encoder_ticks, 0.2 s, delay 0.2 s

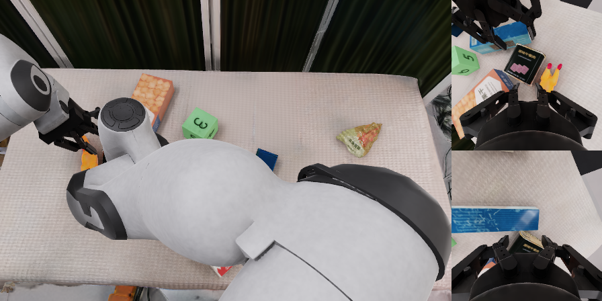R joints 43 30 3 -118 18 156 125, 431 206 59, 1 21 -98, -64 75 16, 76. L joints 15 26 -3 -119 -20 128 131, 520 297 64, -19 -34 -92, -52 83 -21, 36. Camera 168 -22 837, 39 -1 -92, -1 -100 0
2534,2385,2080,705,2249,3819,3471,76,2213,2343,2012,696,1816,3501,3544,36

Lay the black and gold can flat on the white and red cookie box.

2517,2432,2096,739,2259,3836,3442,69,2216,2371,2004,687,1792,3550,3560,36
